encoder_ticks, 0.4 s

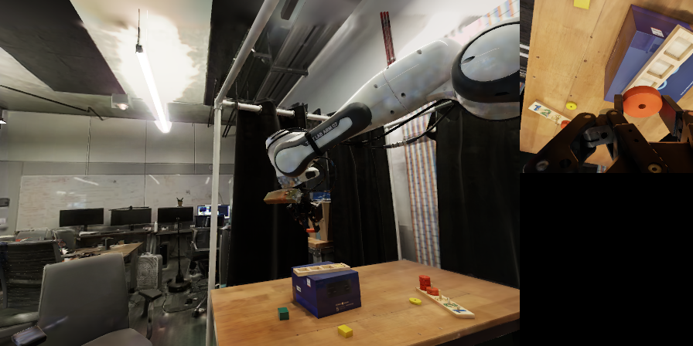R joints 19 -3 -3 -108 -27 103 97, 552 47 298, 10 -41 -91, 97 25 -1, 36. Camera -63 498 392, 91 -40 14, -39 -92 -4
2259,2014,2019,816,1745,3221,3155,36

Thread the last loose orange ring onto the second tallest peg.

2267,2016,2013,823,1747,3215,3152,0
